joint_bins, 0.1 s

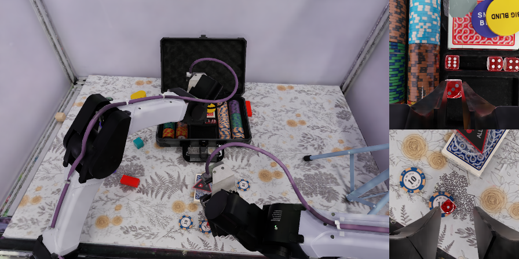R joints 72 69 33 -14 29 30, 150 -51 85, 65 40 -65, 53 -85 1, 37. L joints -38 130 102 -25 -31 -31, 483 29 74, 74 9 -66, 9 -100 -4, 17. Camera -112 -12 712, 65 4 -76, 7 -100 0

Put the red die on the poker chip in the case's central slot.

128 129 128 127 128 128 105 128 128 127 129 128 128 0
